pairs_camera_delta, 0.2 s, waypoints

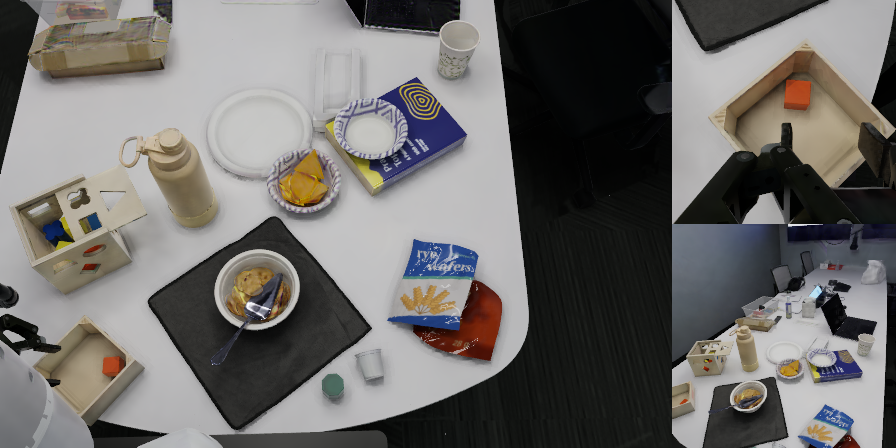R -460 230 965, 54 29 79, 18 87 -45, 52. Camera 1087, 0 -45 -90

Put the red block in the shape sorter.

position x=-7 y=-5 z=+7 rotation rx=+0.9 ry=+0.1 rz=-1.1
